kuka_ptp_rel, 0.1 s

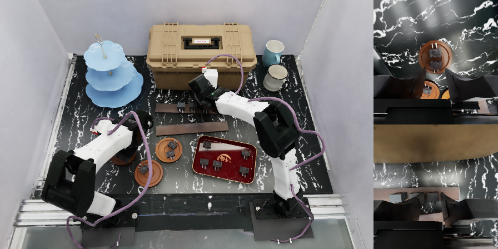R joints 37 120 86 -20 28 32, 443 -63 54, 70 -8 -71, -10 -99 1, 47. L joints -25 83 49 -54 -35 -90, 237 263 56, 26 51 -82, 91 -42 3, 54. Camera -164 50 946, 49 -3 -87, -5 -100 0

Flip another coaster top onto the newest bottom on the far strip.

R: PTP_REL {A1 -0.01, A2 -0.36, A3 0.87, A4 -1.30, A5 -0.02, A6 -0.04}
R: GRIP(47.1)
L: PTP_REL {A1 -0.19, A2 1.08, A3 0.01, A4 0.17, A5 -0.26, A6 -0.80}
L: GRIP(55.0)
